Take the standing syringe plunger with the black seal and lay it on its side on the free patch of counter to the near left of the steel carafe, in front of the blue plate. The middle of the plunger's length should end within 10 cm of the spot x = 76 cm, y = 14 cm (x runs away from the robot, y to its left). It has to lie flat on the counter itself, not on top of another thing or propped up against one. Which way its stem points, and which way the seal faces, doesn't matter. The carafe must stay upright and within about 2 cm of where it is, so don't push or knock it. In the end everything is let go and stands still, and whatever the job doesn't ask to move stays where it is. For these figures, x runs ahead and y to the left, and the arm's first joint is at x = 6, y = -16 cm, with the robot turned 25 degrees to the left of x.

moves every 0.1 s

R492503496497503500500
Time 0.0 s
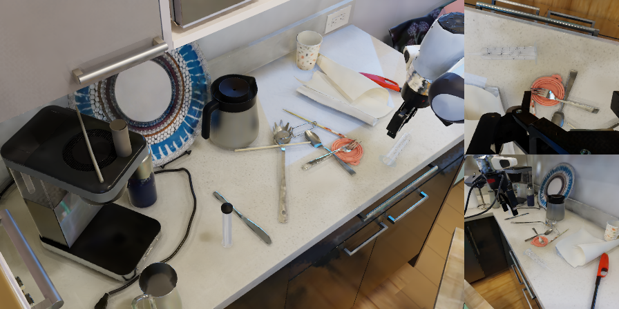C546 R604726485495598520434512426087e686648381

R484505492494507500500
R471509487489512500500
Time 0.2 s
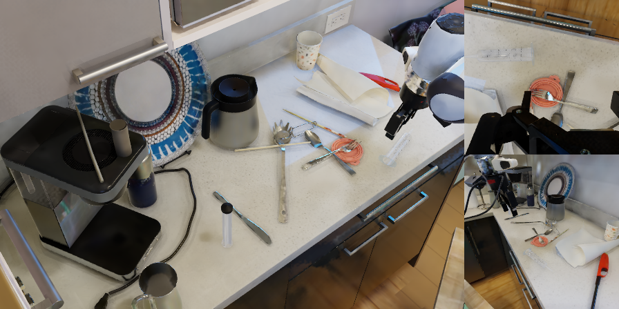C546 R603727484495598519432511427087e685648382

R461511483486515499500
R464508487488513498500
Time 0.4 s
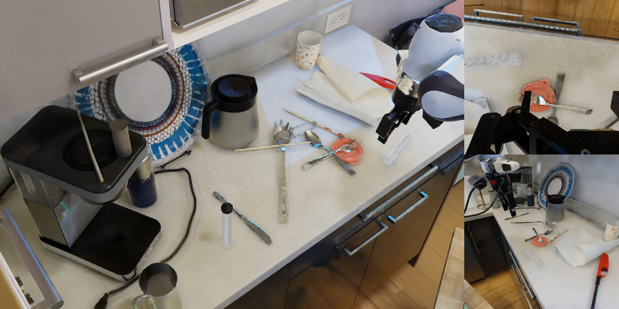C546 R597729480496599512427505432087e681646385

R462509487487514498500
R460509486485516498500
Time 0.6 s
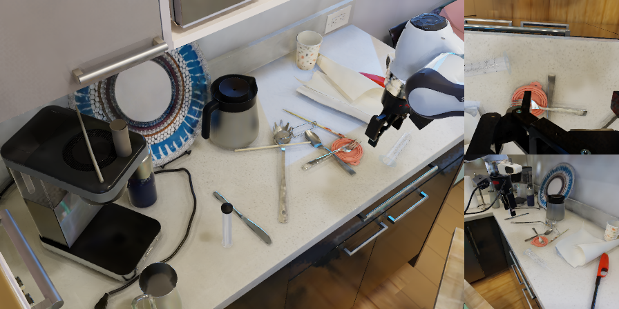C546 R594730479496600508424502435087e678645388

R466506488487514499500
R463506488487514498500
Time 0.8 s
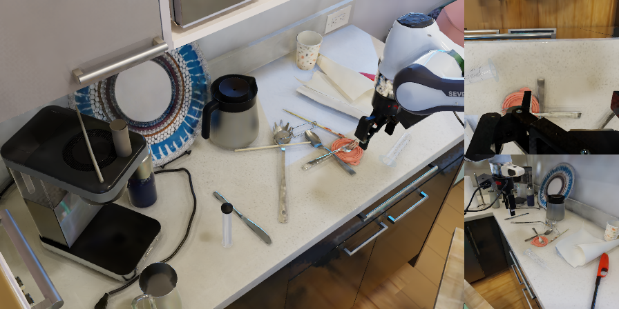C546 R587732476497600499418497443087e673644392

R460507486486515498500
R466505487488513498500
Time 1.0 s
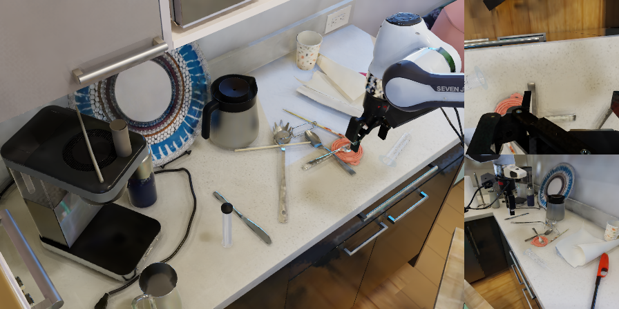C546 R582734474497600493414494449087e668644395

R463506486487514498500
R461506484485516498500
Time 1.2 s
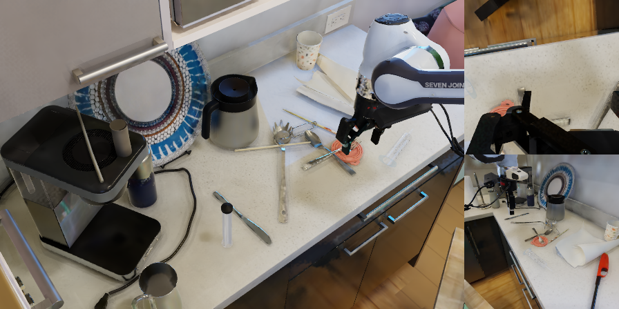C546 R577735472496599487411491455087e664644398

R467504487487514499500
R464505486487514498500
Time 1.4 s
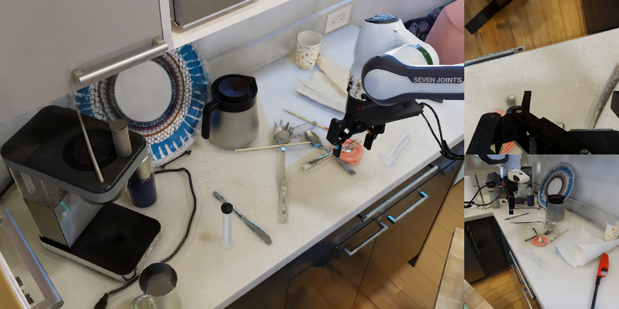C546 R572736470495598481408488462087e661644401

R460505485486516498500
R466504486488513498500
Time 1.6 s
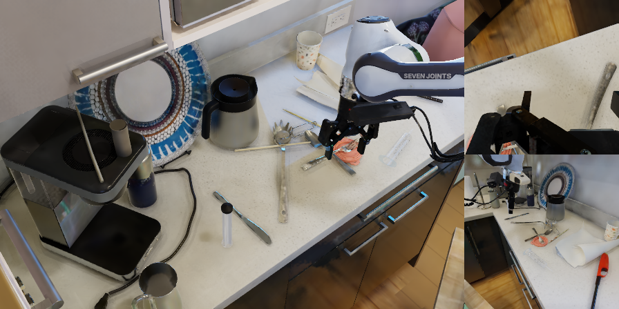C546 R567737467493597476406486470087e657645403

R463504485487514498500
R460505484485515498500
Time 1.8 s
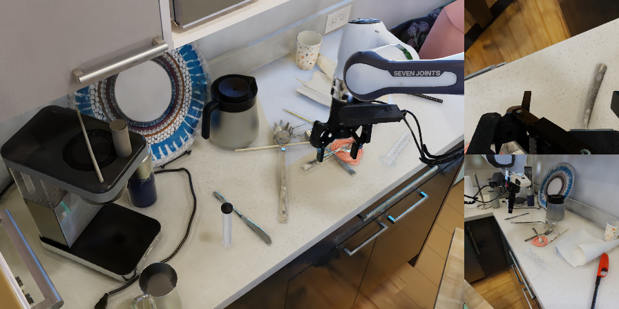C546 R562738465492595470404484477087e653646406

R466503486487513498500
R463504486486514498500
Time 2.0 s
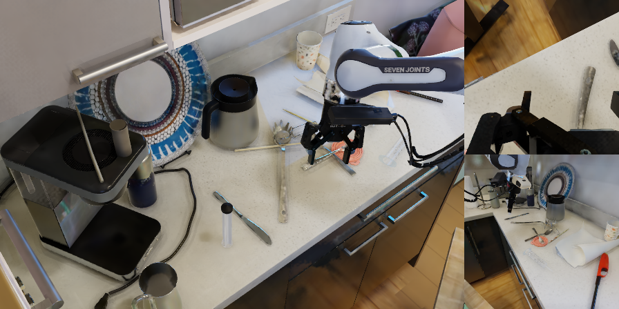C546 R557739463490593465403483485087e650647408

R460504484485516498500
R466502486487513499500
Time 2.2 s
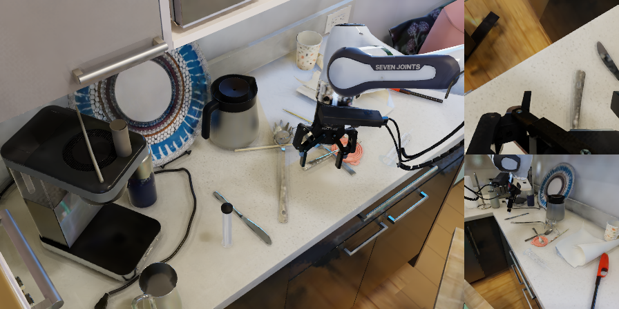C546 R552740461487590459402482493087e647648410

R464503485487514498500
R461503484485515498500
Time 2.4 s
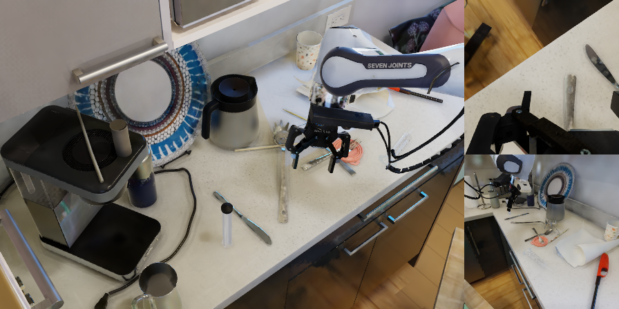C546 R547741459484588455402482501087e644649412

R467501486487513498500
R464502485487513498500
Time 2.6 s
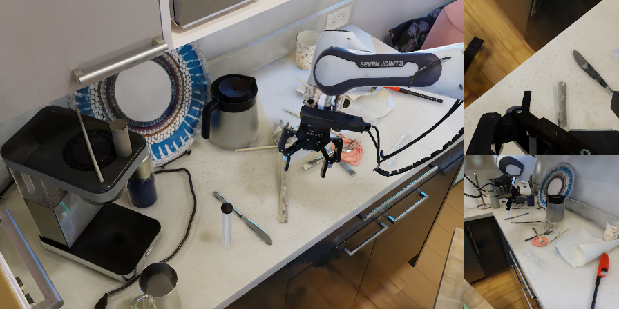C546 R542742457481585451402483509087e641650413

R460503484485515498500
R466501486487513498500
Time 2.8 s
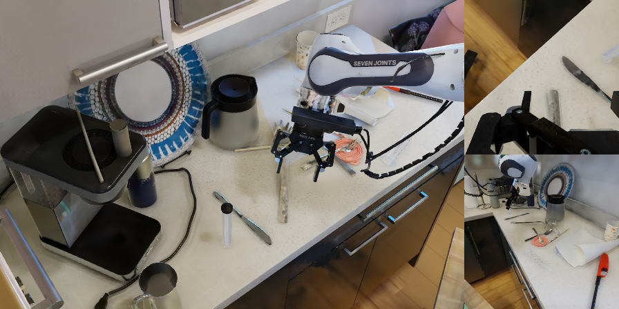C546 R537743454477581447403484517087e639651415

R464502485486514498500
R460502484485515498500
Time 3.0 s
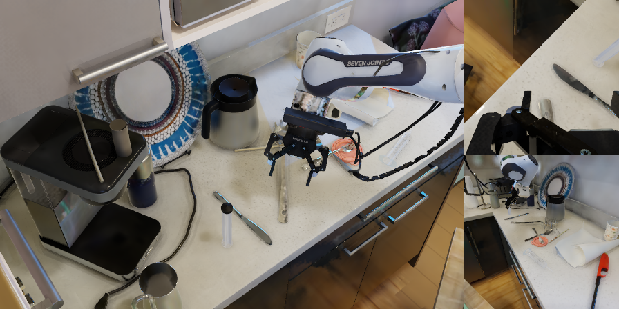C546 R532743452474578443404485524087e636652416

R466501487488513499500
R462502486487514499500
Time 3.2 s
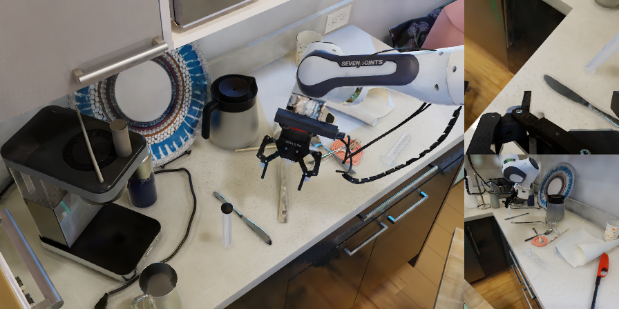C546 R527744449470574439406487531087e634654417

R459502486487516499500
R464502489489514499500
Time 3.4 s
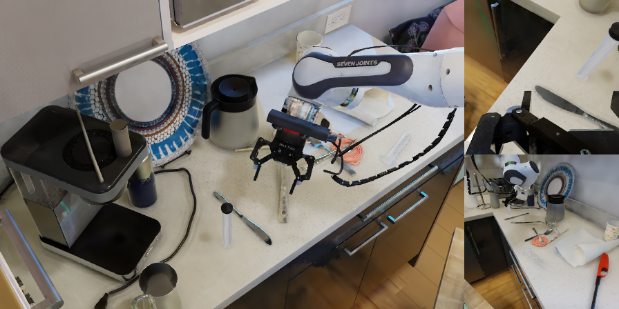C546 R522744447466570437408490538087e632655418

R466503489489513498500
R468502490490512498500
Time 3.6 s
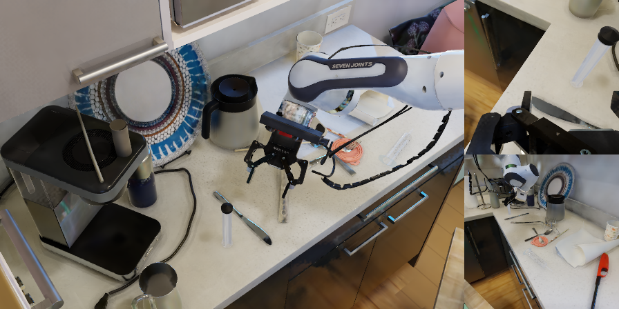C546 R518745445463567435410492544087e631656419

R469501491490512499500
R472500493492511499500
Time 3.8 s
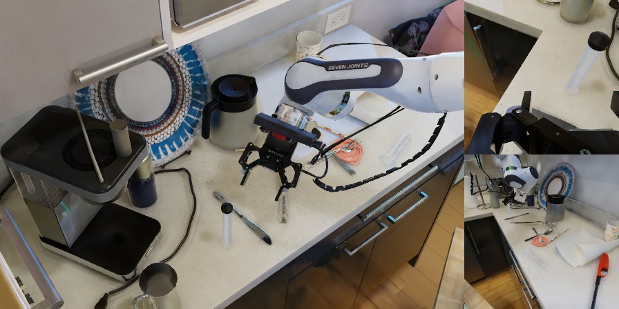C546 R514745444460564434413494548087e629657419

R479500495494508499500
R482499496495507499500
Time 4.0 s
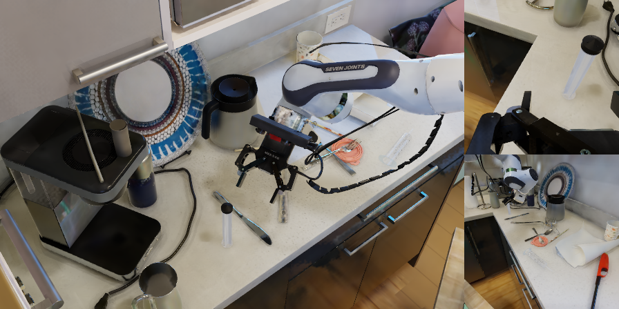C546 R512745443458562434414496551087e628657420

R483499497495507499500
R484499497495507499500
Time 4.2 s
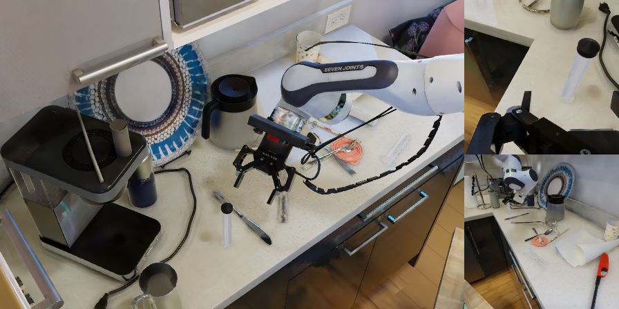C546 R510745442456560434416497553087e628658420

R484500497496506499500
R484500497496506499500
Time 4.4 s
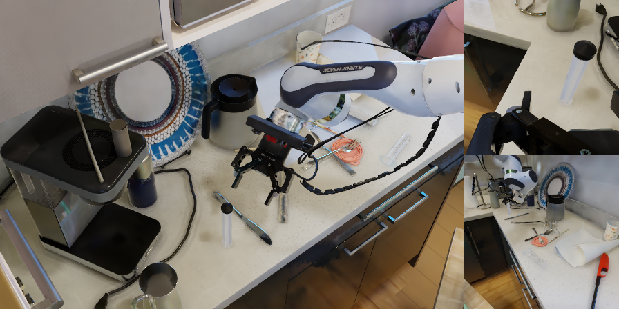C546 R509745442455559433417498555087e627658420

R484500497496506499500
R487499498497505499500
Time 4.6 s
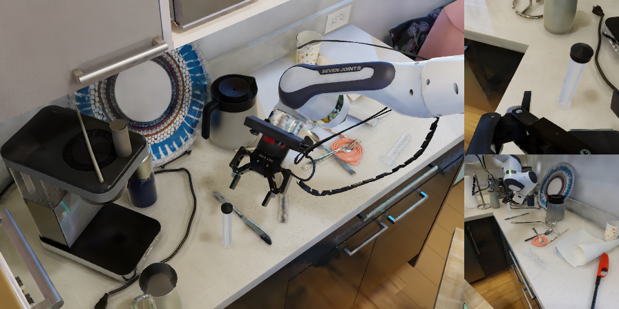C546 R508746441454558433418499557087e627658420

R490499499498504499500
R492499500498503499500
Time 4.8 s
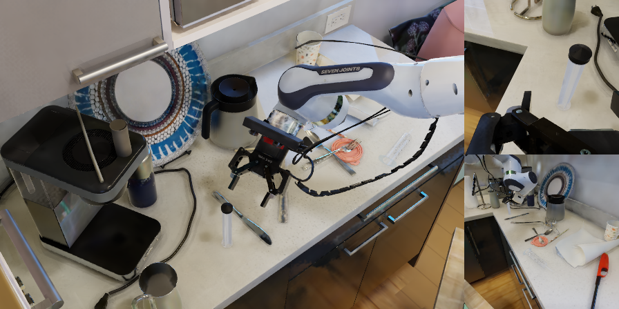C546 R507746441453558433418500557087e627658420

R493499500499503499500
R493499500
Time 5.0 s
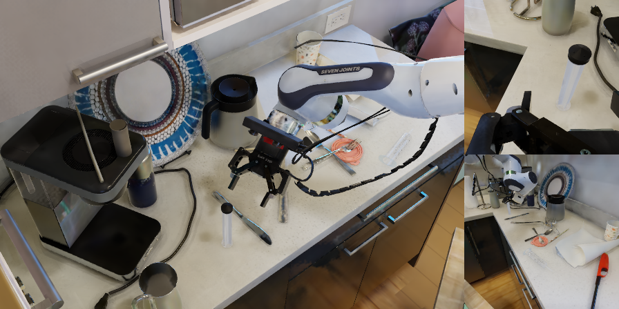C546 R507746441453558434418500558087e627658420

R493499500
R494499500
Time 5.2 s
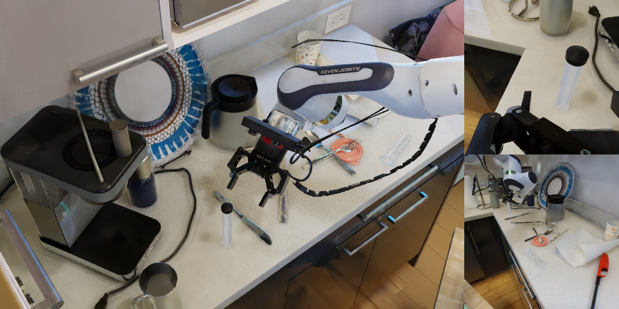C546 R506745441452558434419500559087e626658420

R496500500
hold
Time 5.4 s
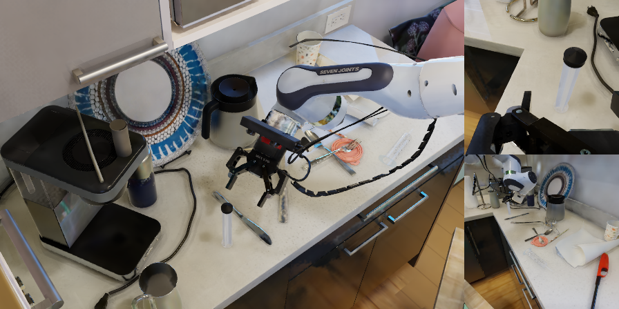C546 R505745441452558434419501559087e626658420

hold
hold
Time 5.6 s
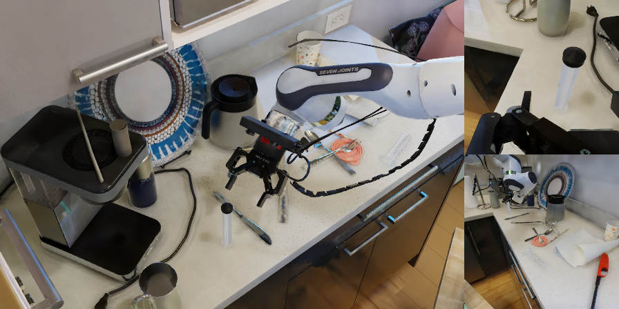C546 R505745441452558434420501559087e626659420

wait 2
R495506496
R490512492500499501500
R484520485
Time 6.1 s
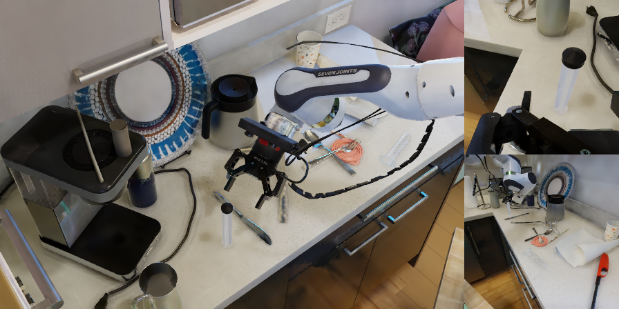C546 R504747440452558434420501560087e625659420

R480525480
R480524480500499501494
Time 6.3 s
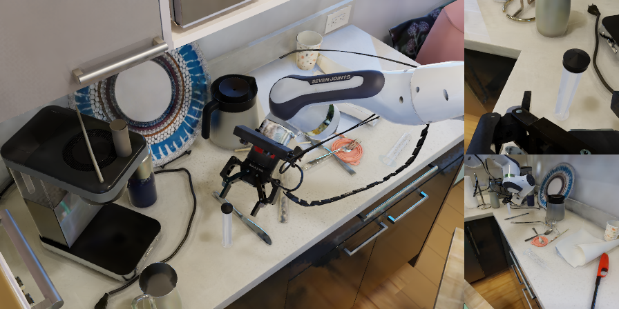C546 R501751436452558434420502560087e623661420

R482521481500499502494
R487515487500499502490
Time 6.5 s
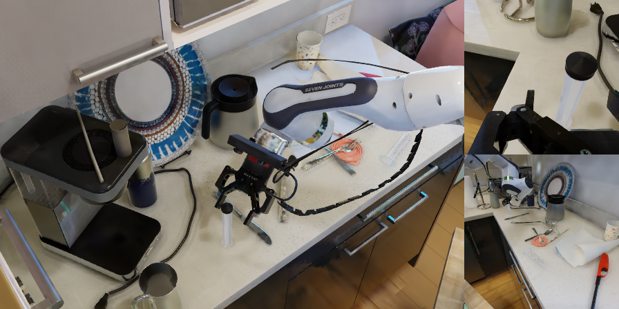C546 R498754433452557434420502560081e621662420

R491511491501498502495
R495506496501498502494
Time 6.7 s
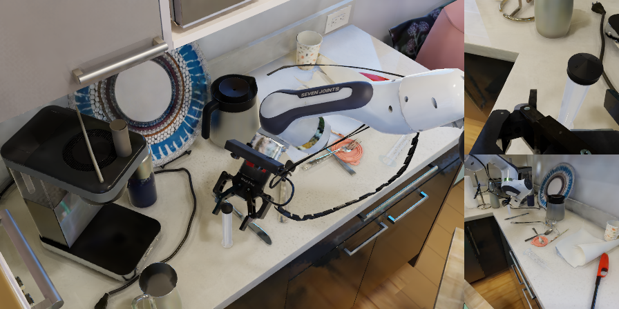C546 R497756431452557433420503560076e619663420

R496504498
R498502499501499502460
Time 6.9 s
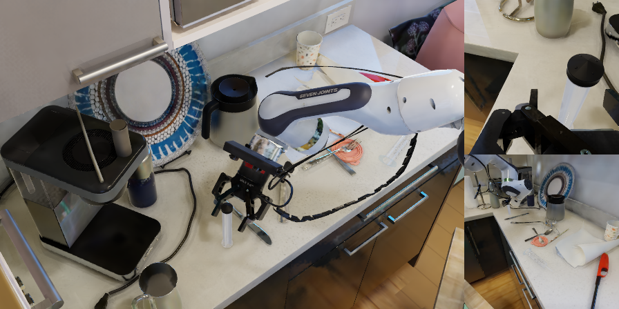C546 R496756431452557433420503560073e619663420

R499501500501499502460
R500501500501499502460
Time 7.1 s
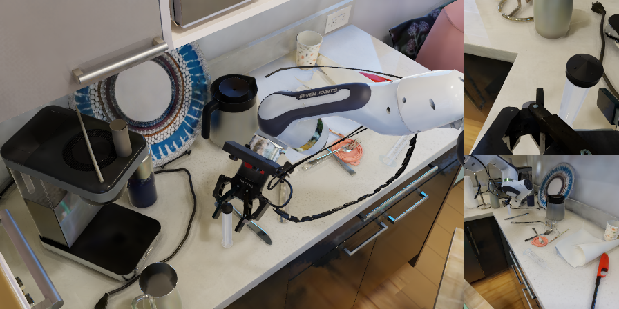C546 R496756431452557433420503560058e619663420

R500501500501499502460
R500501500501499502460
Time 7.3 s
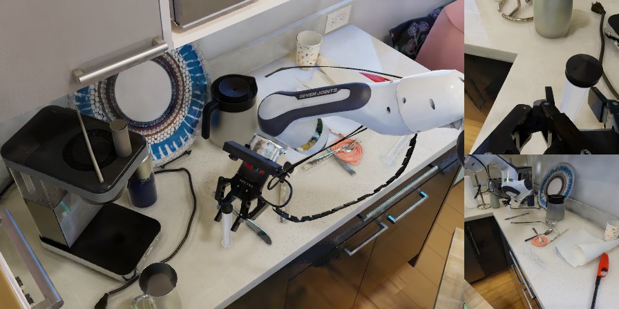C546 R496756431452557433420502560040e619663420

R501501500501498502460
R501501500501499502464
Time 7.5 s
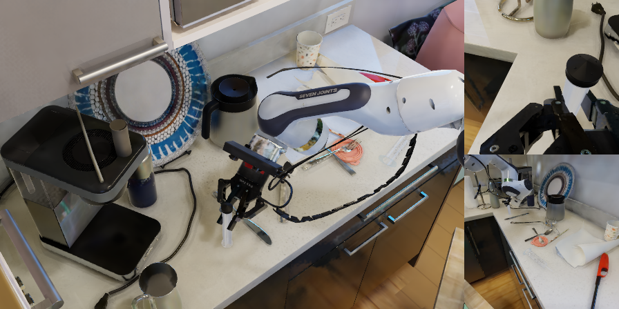C546 R496756431452557433420501559024e619663420

R501501500501499501473
R501501500501499501478
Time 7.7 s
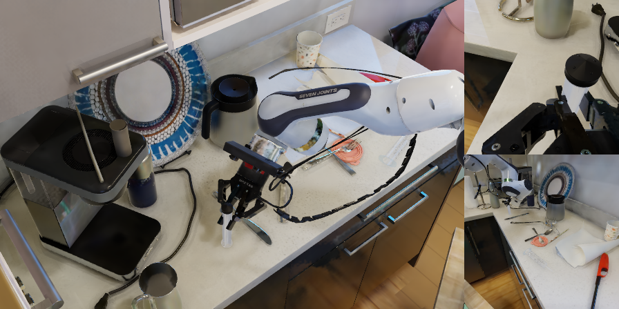C546 R496756431452557433419501559021e619664420

R501501500500500500478
R501501500500500500478
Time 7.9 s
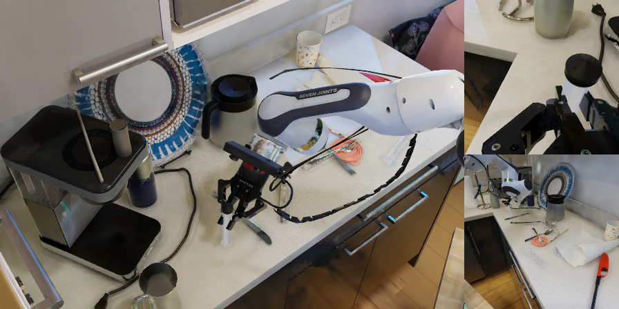C546 R495756431452557433419500559021e619663420

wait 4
R501492500
R501483500
R502472504
R502461507
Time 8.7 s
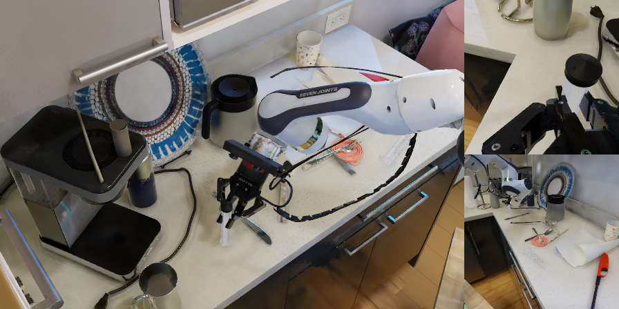C546 R495754432451557434419499559021e619663420

R504465506
R506473504
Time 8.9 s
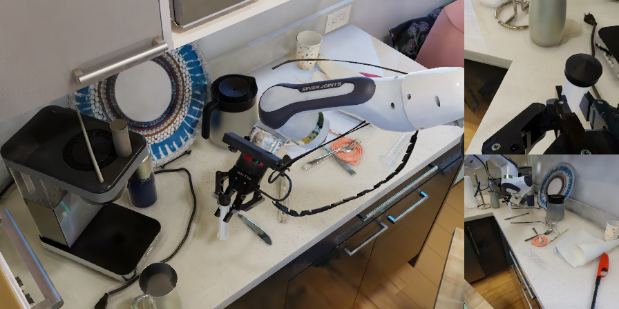C546 R494749433450556434420498560021e620662420

R509484502499499497490
R509491501499499496490
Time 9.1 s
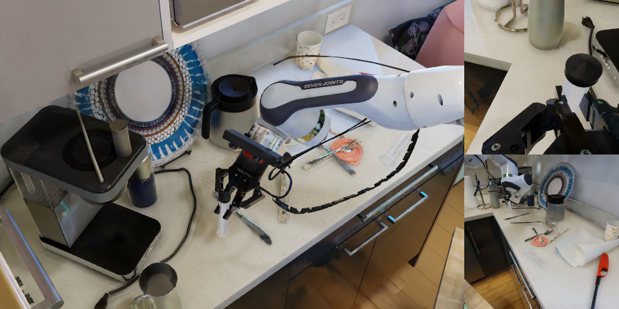C546 R494748433449556435420498560021e621662420

R509493501499498496490
R509493500499498497490
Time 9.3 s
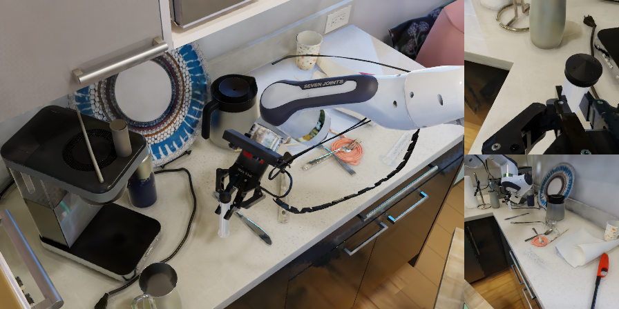C546 R494748433450556434420499559021e621662420

R507493501
R505494501
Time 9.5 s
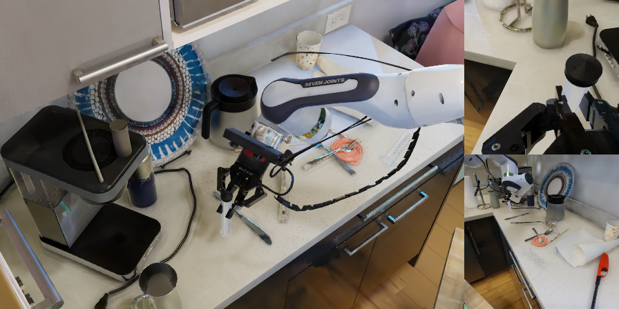C546 R495747433451557433419500559021e621661420

R503496500
R501498499
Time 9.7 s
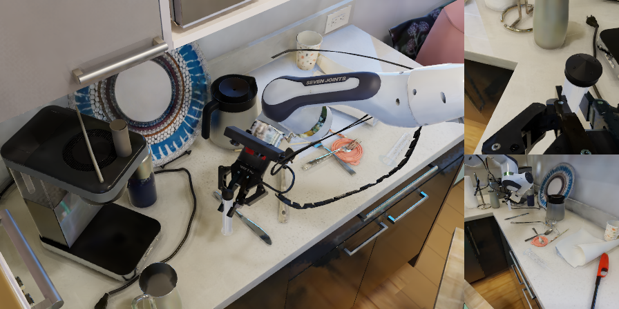C546 R496746433452557433419500559021e622661420

hold
hold
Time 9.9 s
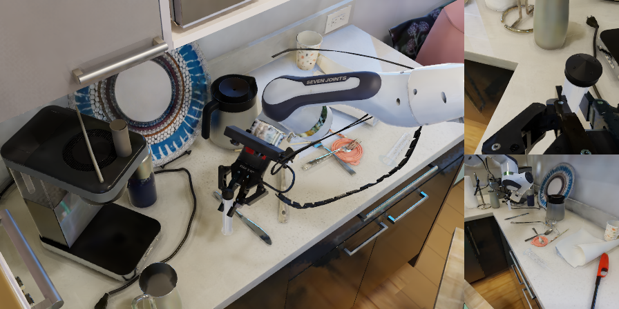C546 R496746433452557433419500559021e622661420

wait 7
R500501502504498500490
R501501505508495501490
